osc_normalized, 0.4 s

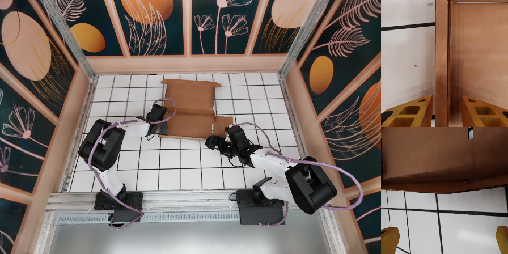R 236 -121 57, 45 54 -71, -10 -76 -64, 85. L 361 147 27, 49 -6 -87, -11 -99 1, 23. Camera -167 2 965, 49 -1 -87, -2 -100 0

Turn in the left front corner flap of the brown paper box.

[0.000, 0.000, 0.000, 0.000, 0.000, 0.000, -0.82, 0.107, -0.009, 0.045, -0.041, -0.241, -0.017, 0.49]
